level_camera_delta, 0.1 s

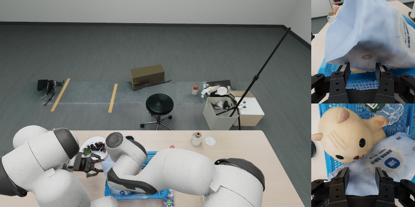R -158 891 377, -4 99 14, 3 15 -99, 40. L -280 968 388, 93 37 8, 2 15 -99, 39. Camera 1110, 2 73 68, 100 -2 0

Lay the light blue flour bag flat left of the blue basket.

R493504501500500500500 L506496499500500500501
